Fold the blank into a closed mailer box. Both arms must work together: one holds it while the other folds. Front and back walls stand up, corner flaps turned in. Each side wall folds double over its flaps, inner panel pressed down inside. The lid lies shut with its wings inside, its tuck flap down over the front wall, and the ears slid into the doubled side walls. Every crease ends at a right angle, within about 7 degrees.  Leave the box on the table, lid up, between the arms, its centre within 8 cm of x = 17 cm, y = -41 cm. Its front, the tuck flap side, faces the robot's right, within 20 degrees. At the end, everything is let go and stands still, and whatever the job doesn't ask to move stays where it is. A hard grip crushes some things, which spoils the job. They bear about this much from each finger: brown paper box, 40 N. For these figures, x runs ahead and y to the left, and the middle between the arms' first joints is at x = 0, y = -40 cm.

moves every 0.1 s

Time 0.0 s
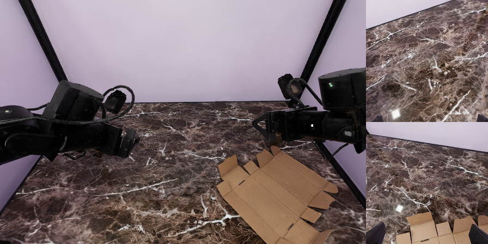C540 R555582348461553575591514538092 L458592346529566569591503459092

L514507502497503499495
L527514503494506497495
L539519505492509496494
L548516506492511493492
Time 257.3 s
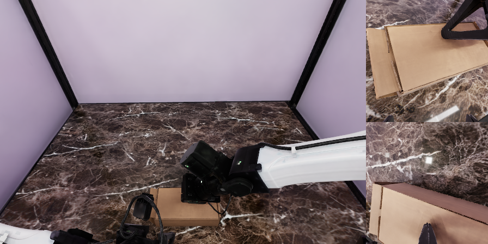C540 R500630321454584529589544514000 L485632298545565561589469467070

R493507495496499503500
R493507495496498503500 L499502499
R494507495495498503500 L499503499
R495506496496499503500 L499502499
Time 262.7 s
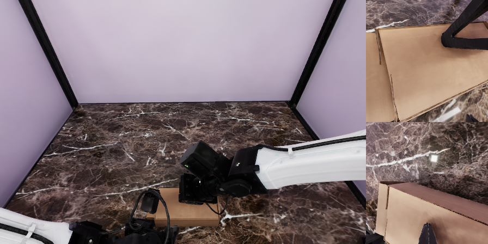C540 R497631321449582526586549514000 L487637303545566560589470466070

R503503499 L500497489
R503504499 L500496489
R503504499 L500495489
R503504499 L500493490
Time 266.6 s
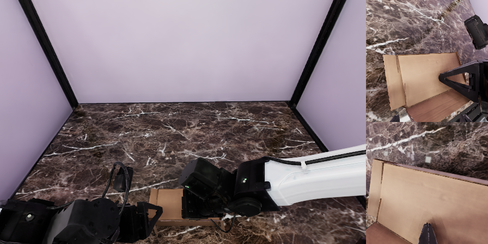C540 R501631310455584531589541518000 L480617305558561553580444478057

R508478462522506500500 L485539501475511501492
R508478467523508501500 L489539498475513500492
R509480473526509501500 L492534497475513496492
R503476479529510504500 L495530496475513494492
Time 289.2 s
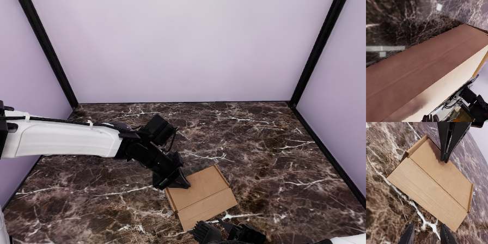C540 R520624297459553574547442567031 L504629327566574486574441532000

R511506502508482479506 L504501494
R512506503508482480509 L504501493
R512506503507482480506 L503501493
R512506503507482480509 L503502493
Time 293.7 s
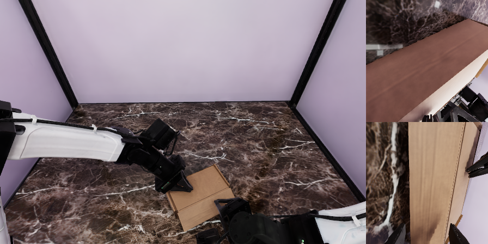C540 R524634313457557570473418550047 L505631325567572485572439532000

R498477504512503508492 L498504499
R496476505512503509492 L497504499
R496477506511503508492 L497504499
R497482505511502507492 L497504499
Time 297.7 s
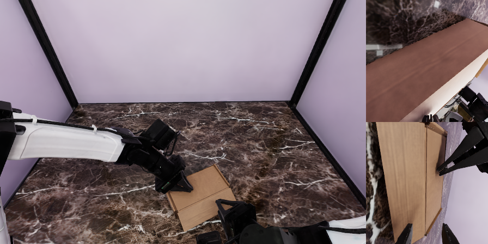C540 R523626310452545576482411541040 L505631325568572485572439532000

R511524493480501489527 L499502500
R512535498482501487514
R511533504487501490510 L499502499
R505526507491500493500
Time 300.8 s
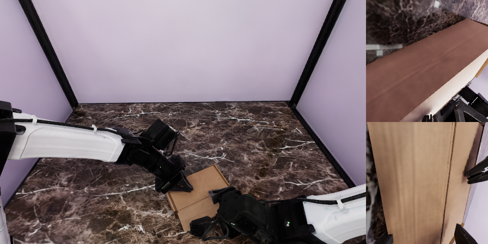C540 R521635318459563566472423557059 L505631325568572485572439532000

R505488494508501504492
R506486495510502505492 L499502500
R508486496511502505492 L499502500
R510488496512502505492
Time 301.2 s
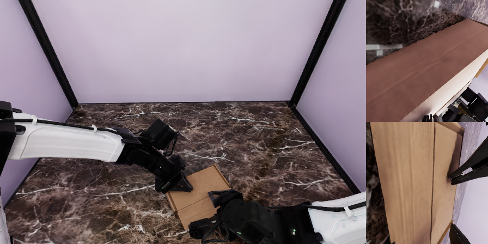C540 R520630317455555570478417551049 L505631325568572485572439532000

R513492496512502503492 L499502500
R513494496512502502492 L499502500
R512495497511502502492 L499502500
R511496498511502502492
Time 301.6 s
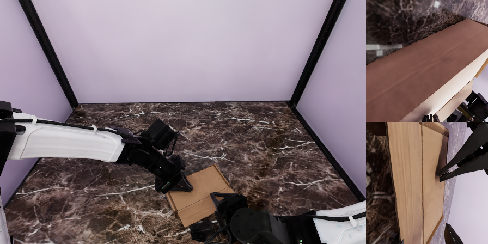C540 R520627316452545575482411542038 L505631325568572485572439532000

R511500498509502501492 L499502499
R511505497508501499492 L499502499
R512511497505501497492
R513514496503501496492 L499502500
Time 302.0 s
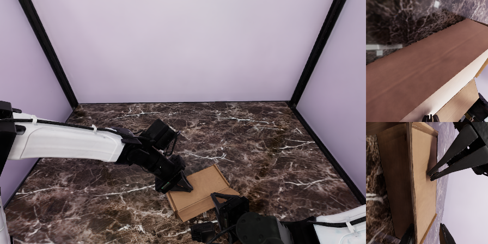C540 R520626316451538578487408537027 L505631325568572485572439532000

R512513496502501496492 L499502500
R512512496502501495492
R512513496501501495492 L499502499
R513513496501501494492 L499502499
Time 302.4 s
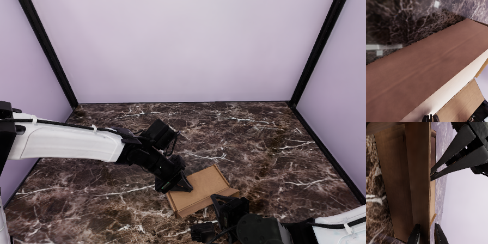C540 R520626316451537579488407536016 L505631325568572485572439532000

R513514496501500494493 L499502500
R512512497501500494494 L499502500
R508509499500500496495
R503503500500501498495
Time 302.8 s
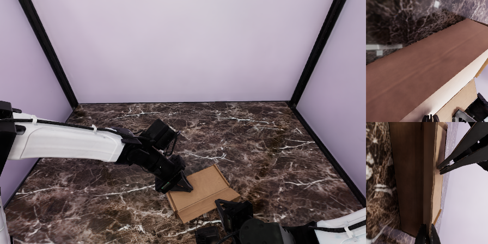C540 R523629315453539579483408535004 L505631325568572485572439532000

R501501500500500499495
hold
R500498501 L499502500
R500498501
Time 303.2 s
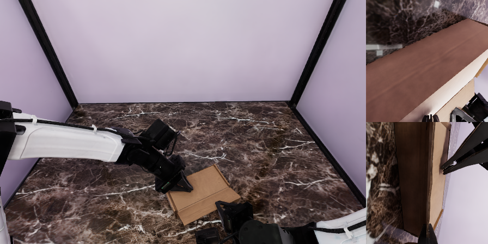C540 R523629315453539579483408535001 L505631325568572485572439532000

R500498501 L499502499
R500498501500500500506 L499502499
R500498501 L499502499
R500498501 L499502500
R499498500 L499502500
R499498500 L499502500
R499498500 L499502500
R499498500 L499502499
R499498500
L499502500
L499502500
L499502500
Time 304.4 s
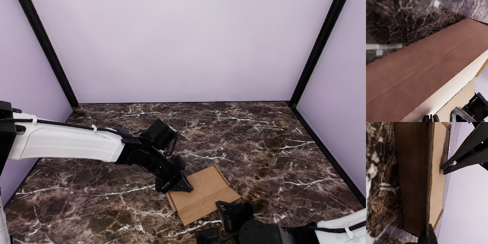C540 R523629315453540579482408535001 L506631325568572485572439532000

R499499500 L499502500
L499502500
L497496503
L495490505
L490490516
L487490523
L485491529
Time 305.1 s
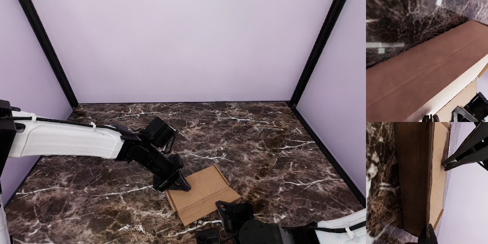C540 R523629314453540579482408535001 L503631326566573482573441533000

L489491529
L492492528503499499500
L494493528505499499500
L495493529506498499500
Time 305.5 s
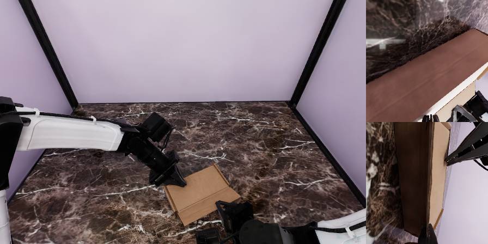C540 R523629315453539579481408535001 L500630329566572478574442534000

L496493529506497499500
L497497527507497499500
L499499525507497499500
L500500524508496499500
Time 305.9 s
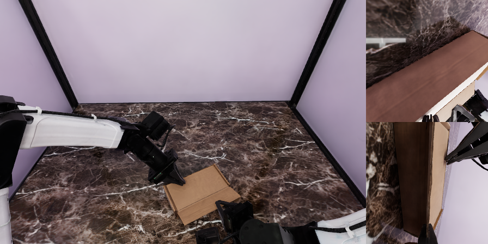C540 R523629315453539579482408535001 L500630330566571477574442534000

L500501524508496499500
L499503524508496500500
L499505523507496500500
L499506523508496500500
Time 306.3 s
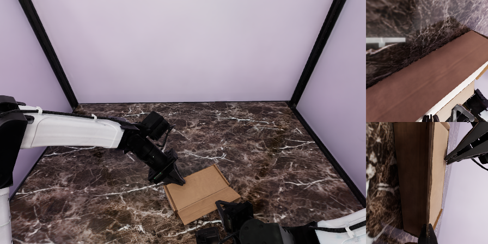C540 R523629315453539579483408535001 L500631330567571476574442534000

L499506523508496501500
L499506523508496501500
L499506523508495501500
L499506523508495501500
L499506523508495501500
L499506523508495501500
L499506523508495501500
L499506523508495501500
L499506523508495501500
L499506523508495501500
L499506523508495501500
L499506523508495501500
L499506523508495501500
L500500500500500500500
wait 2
L500500502
L500494502505497500500
L501487503510495501500
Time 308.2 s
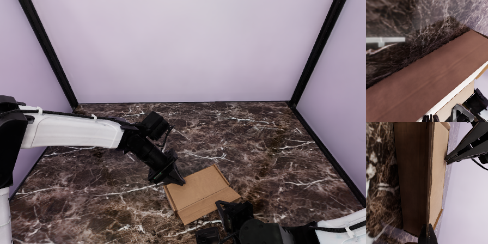C540 R523629315453539579483408535001 L500630330567570477573441534000

L500487509510495501500
L499487515508495501500
L501487517506496500500
L502487519505496499500
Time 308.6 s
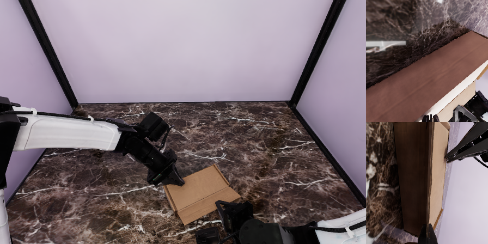C540 R523629315453539579483408535001 L499631330566572480574441533000

L502488521505497499500
L502488524505497499500
L502489526506497499500
L502489527506497498500
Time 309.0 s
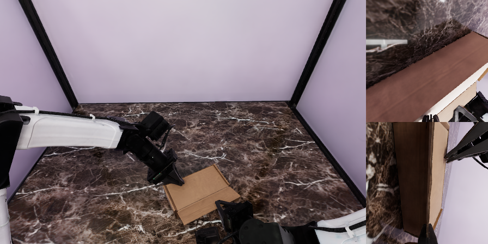C540 R523629315453539579483408535001 L499630330565573478575443534000

L502491526507497498500
L502493525508497497500
L503493525508496497500
L503493525508496498500
L503492524508496498500
L503493525509496498500
L503493525509496498500
L503493525508496498500
L503493525508496498500
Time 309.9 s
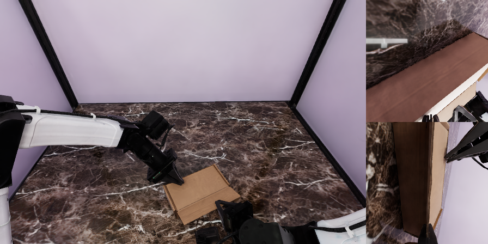C540 R523629315453539579483408535001 L499630331565572477575443534000

L503493524508496498500
L503493522508497498500
L503493521508497498500
L503493521508497498500
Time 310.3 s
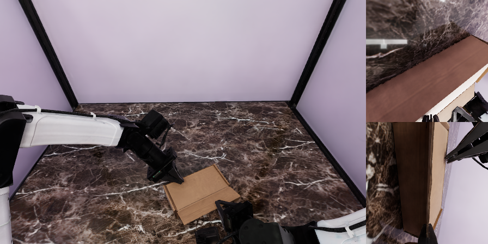C540 R523629315453539579483408535001 L498630332565572478575443535000

L503493519508497498500
L504493516507498498500
L504493516507498498500
L504493515507498498500
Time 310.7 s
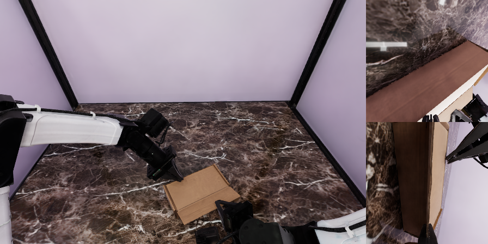C540 R523629315453539579483408535001 L498631335565574481574443535000

L505493511506499497500
L506492504503500497500
L509488495500503495500
L512483491499504493500
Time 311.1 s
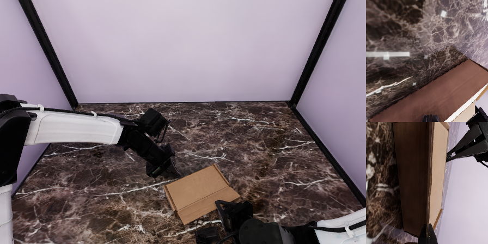C540 R523629315453539579483408535001 L496634339562577488576445535000

L511482492499504492500
L510483492499504493500
L509484492499504493500
L507486493499503495500
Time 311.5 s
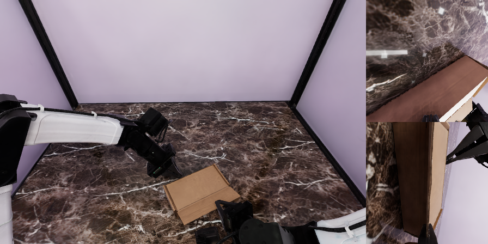C540 R523629315453539579483408535001 L498632338565575486574442534000

L505487495500502496500
L503489498500501497500
L503492498
L502497499
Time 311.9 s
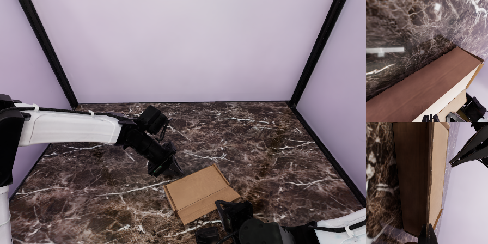C540 R523629315453539579483408535001 L499629337567572485573439533000

L499502501
L498503502
L498504502
L498503502
L498503502
L498503502
L498503501
L498503501
L498503501
L499505500
L500507498
L500509498
L500512498
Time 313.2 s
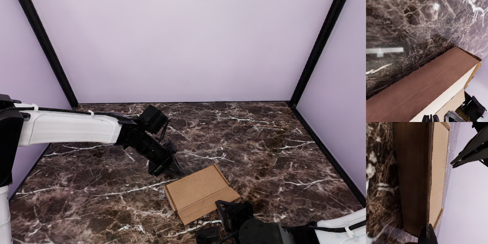C540 R523629315453539579482408535001 L500629337568572485572439532000

L499514497
L498516496
L497518495498500503500
L496520494498500503500
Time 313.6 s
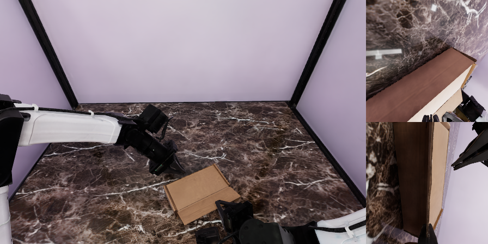C540 R523629315453539579482408535001 L500628338569571487571437531000

L496520494497500504500
L496520493497500504500
L496520493497500504500
L496520493497500504500
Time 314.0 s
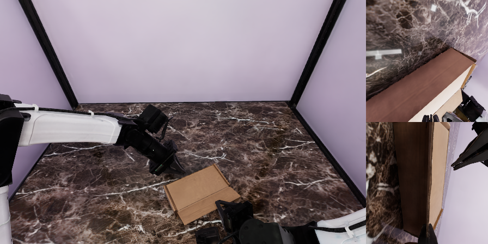C540 R523629315453539579482408535001 L500628338569571487571437531000

L496520493497500504500
L496518494497500504500
L497513496498499503500
L498507498
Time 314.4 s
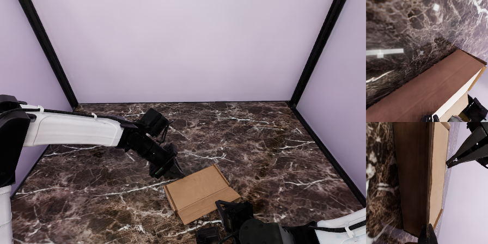C540 R523629315453539579483408535001 L500631337568572486572438532000

L497507497
L497506497
L497506497
L496506496
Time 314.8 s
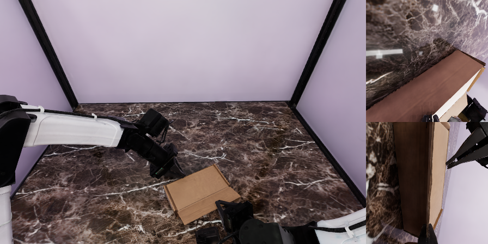C540 R523629315453539579483408535001 L500631338568572487571438532000

L497505496
L497505496
L497505496
L497505496
L497505496
R499496500498500499500 L497505496
R499493501495500498500 L497505496
R499487501492500496500 L497505496
R497481502489500495500 L496505497
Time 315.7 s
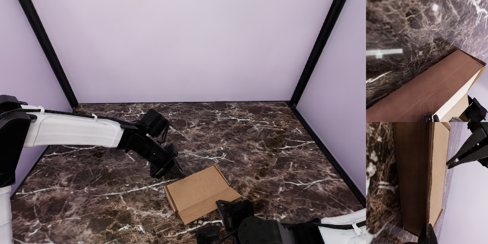C540 R523627315454543577481410539001 L500631337568572486571438532000

R496479503487500494500 L496505497
R496479504486500494500 L496505497
R495478505485500494500 L496505497
R495477506484500493500 L496505496
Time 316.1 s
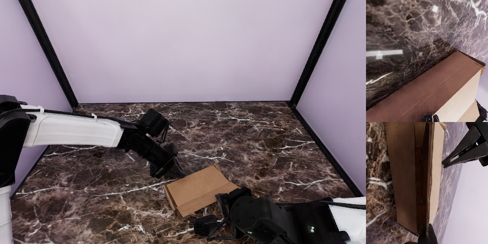C540 R522621316457555572476417550001 L500631338568572487571438532000

R495476507484499494500 L497505495
R496478507484499494500 L497505495497501502500
R497481505486499495500 L497506494497501502500
R497484504487499495500 L497506493497502502500
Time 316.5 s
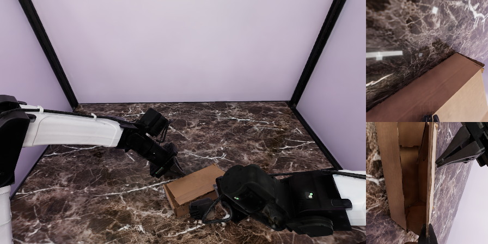C540 R521614320461566564472425560001 L500631338568572488571438532000

R498491501490499496500 L497506493497501502500
R499497499493499498500 L497505495497501502500
R499502497495499499500 L497504496
R499502498496500500500 L499501497
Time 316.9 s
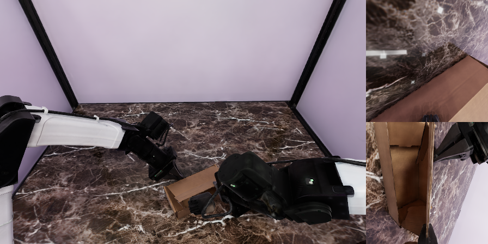C540 R521613320462570560469429563001 L498635337564575486574443534000

R498501499497500500500 L503493498500502497500
L505487500501502495500
R498499501 L506486500501502495500
R498498501 L506486500501502495500
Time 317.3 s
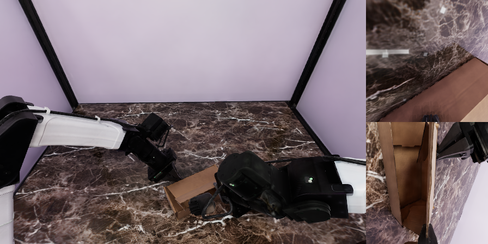C540 R521613319463572559468431565001 L498636337563576486575444535000

R498498501 L506487500501502495500
R498498501 L506487501501502495500
R498498501 L506487501501501495500
R498498501 L506488501501501495500
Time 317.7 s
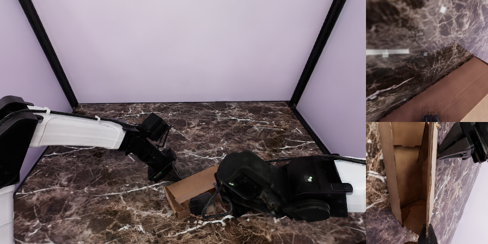C540 R521613319463572558468431565001 L498636336564576485575444534000

R498499501 L506488501501501495500
R497495504497501500500 L506488501501501495500
R495491507495501499500 L505489501501501496500
R494487511491501498500 L505491501502501496500
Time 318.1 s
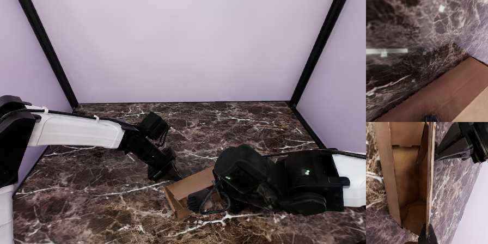C540 R520611321464574557469433567001 L498635337565575485574442534000

R495487511489500496500 L505493501501501497500
R496491510487499494500 L505495501
R497495507486498492500 L504497501
R499500505484497491500 L502500503
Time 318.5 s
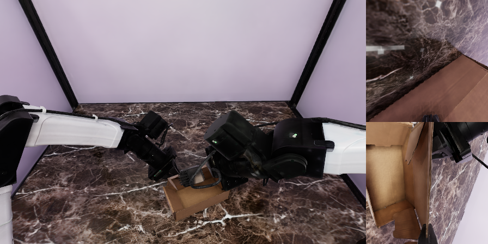C540 R516604329466578553471438573001 L499633335568571482572440534000

R500502503483496490500 L500502505503498502500
R502505498484495490500 L498503507503497503500
R504506494486495491500 L497504508503497503500
R505506491488495491500 L496504509503497503500
